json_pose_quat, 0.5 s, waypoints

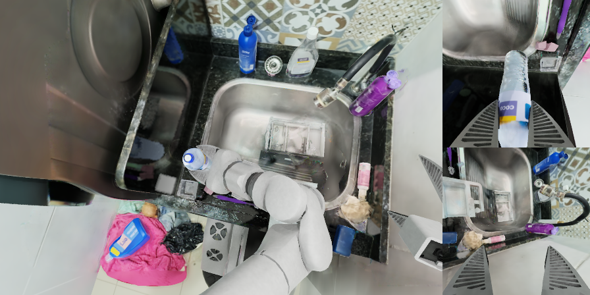R 462 -239 532, 57 3 -82, 82 -6 57, 119. L 455 230 403, 22 72 -66, -98 14 -17, 59. Camera 354 65 1027, 23 16 -96, 22 -97 -11
{"right": {"position": [0.462, -0.239, 0.532], "rotation": [0.193, 0.692, 0.656, 0.231], "gripper": 0.119}, "left": {"position": [0.455, 0.230, 0.403], "rotation": [0.359, -0.623, 0.664, 0.206], "gripper": 0.059}}

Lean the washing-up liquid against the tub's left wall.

{"left": {"position": [0.580, 0.197, 0.293], "rotation": [0.318, -0.577, 0.737, 0.153], "gripper": 0.018}}
